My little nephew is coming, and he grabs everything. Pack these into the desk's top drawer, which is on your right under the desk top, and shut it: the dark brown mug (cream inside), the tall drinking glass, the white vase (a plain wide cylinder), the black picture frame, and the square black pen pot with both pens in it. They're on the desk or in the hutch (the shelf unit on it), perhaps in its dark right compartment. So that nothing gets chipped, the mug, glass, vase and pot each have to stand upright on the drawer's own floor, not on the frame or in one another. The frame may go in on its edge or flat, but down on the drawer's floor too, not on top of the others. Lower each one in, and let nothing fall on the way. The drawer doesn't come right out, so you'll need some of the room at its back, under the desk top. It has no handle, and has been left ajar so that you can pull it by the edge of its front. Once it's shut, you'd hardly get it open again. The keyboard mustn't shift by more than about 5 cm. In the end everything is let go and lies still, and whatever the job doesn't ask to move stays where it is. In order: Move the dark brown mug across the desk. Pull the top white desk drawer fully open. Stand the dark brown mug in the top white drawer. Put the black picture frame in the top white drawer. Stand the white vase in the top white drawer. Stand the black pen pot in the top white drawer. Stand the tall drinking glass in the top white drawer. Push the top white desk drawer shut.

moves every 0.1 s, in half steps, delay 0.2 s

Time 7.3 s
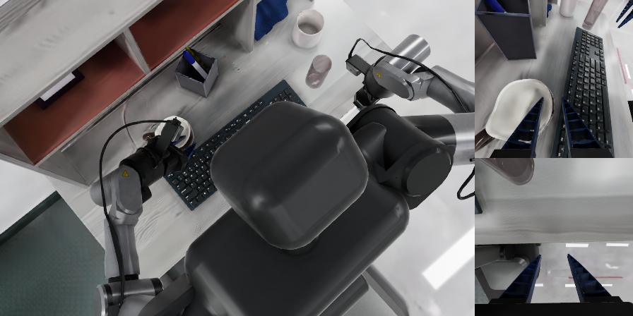C579 R592804350500600500575500566051e623699305 L466798321550567555581485444036e444733222

hold
hold
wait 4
R509504489505504505540 L494478493
R517510481513508511540 L487456485
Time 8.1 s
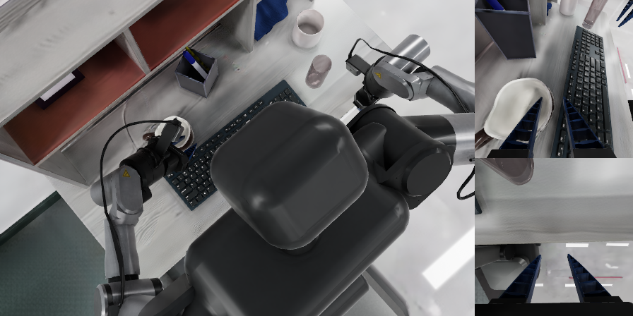C579 R592804350500600500575500566051e623699304 L466798321550567555581485444038e444733222

R531516464519516515537 L472448475502496501500
R537520456524520518518 L465450466501494502500
R538532452530526518507 L452456447499486502500
R535542455534528517500 L438458435499480504500
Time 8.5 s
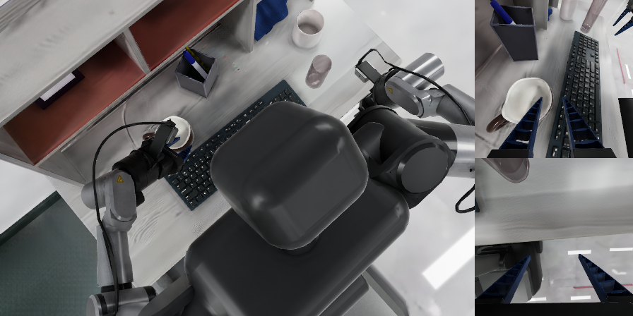C579 R595807347491599512580500560097e624699292 L462790317549567555582485445038e441731216

R531550456534530517500 L429464420495476505500
R526554459534530517500 L427462419495474505500
R521552463529526515500 L426464417496474507500
R518546468527522513500 L427466413496472507500
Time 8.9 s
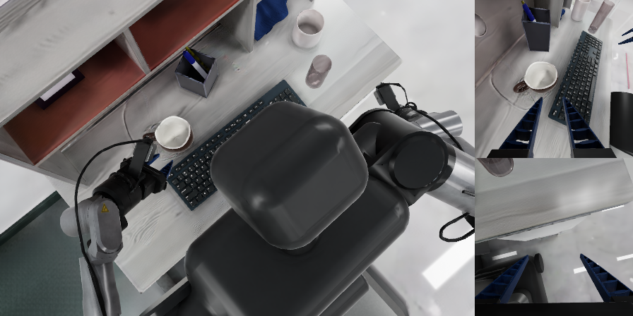C579 R601816340482588544591498541100e620702271 L448781301537570561591486460038e439725197

R510538476522516510500 L429466412496472507500
R509532481519512507500 L431466411494472508500
R505524488514508504500 L431466411494472510500
R502518491509506504500 L431466410494470510500
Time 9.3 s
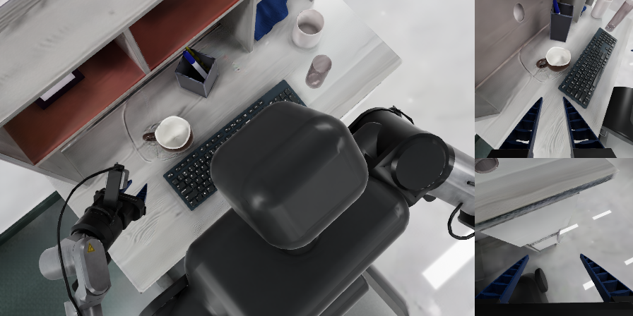C579 R604823335483578560596499528100e619705271 L435775286523574564597490477038e440717181

R499508496505504503500 L436468412494472508500
L441468417494474508500
L451474431496478507500
L459478443498482507500
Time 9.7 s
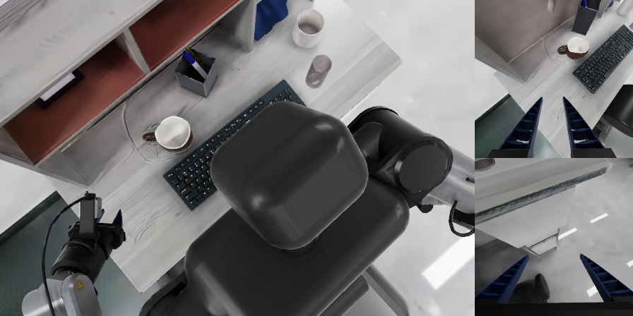C579 R604826333484575565597500524100e617709272 L421768268505577563600496498038e446707168

L470484461497486505500
L480488473499490502500
L492492486
L499498496
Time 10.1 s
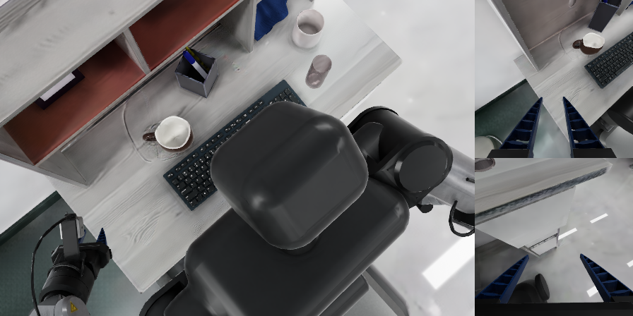C579 R604826333484574565597500524100e616709272 L413764258494579561599500510038e452702161

hold
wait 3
R494502502501502502500e499504502
R479508500504508507500e490516503
R458518497508516514500e479534506
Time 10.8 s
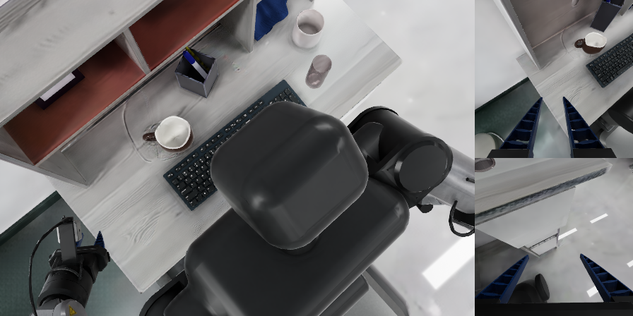C579 R604826333484574565597500524100e616710272 L412764256493579561599500511038e453701161

R442528494511524518500e465548508
R438532493513528517500e455556511
R438532488514530513500e448560515
R446530486512528507500e444558516
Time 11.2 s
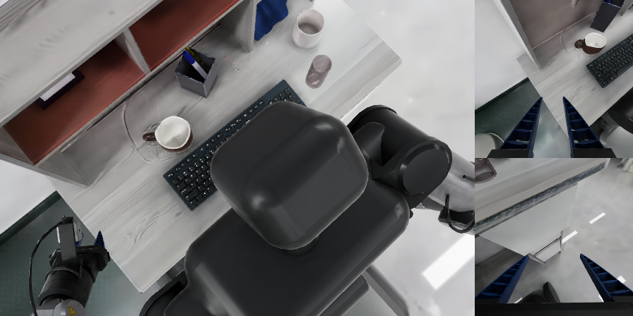C579 R595830333488566574599509508100e610717274 L412763256493579561599500511038e453701161

R451526483511524501500e442554516
R465518485512522497500e445546518
R470512488509516493500e449538517
R475506493506510492500e462526513
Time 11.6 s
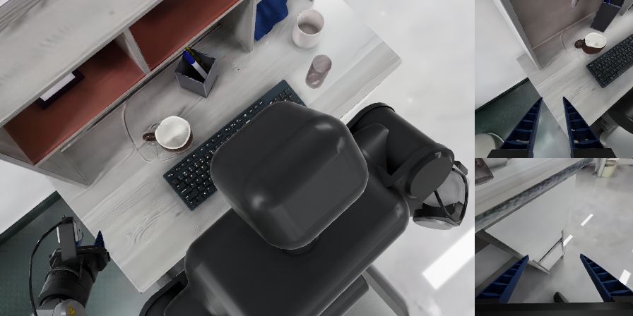C579 R589835330502560580599511490100e601727276 L412763256493579561599500511038e453701161

R486502496505506496500e475516507
R493502498e490506503
hold
hold
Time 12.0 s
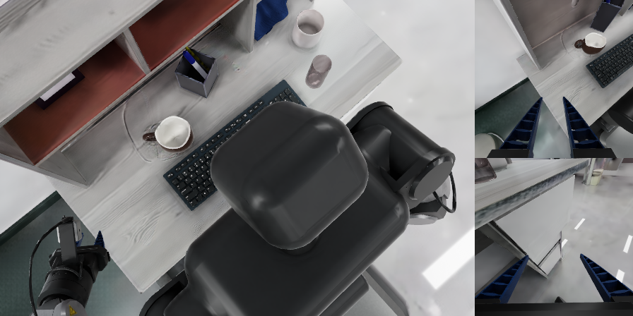C579 R585836329510556583598507484100e594732278 L412763256493579561599500511038e453701161

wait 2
R484502511
R469506521
R463506529
R467506530
